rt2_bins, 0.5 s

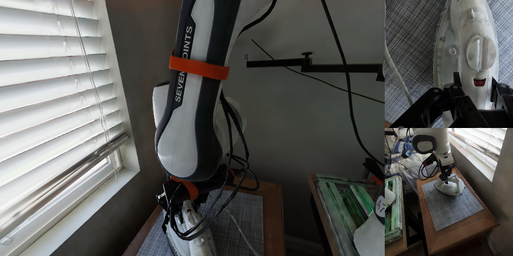R 414 -9 121, -1 0 -100, 75 66 -1, 35. Camera 263 318 516, 32 -86 -39, -94 -32 -6

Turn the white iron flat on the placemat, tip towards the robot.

0 134 131 128 129 127 196 255
